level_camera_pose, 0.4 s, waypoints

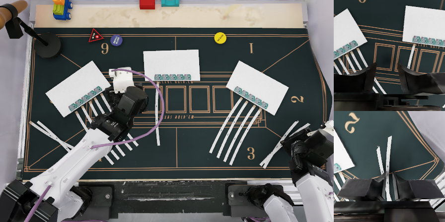R 473 795 -13, 49 78 39, 62 0 -79, 20. L -126 752 136, -7 77 63, 99 -2 13, 65. Camera 813, 1 99 12, 100 -1 0
R618699247549578539562500421020 L468688284493577563599498513065

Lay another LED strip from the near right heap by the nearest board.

R618699248550577539561501421019 L436683280481578560594498533065
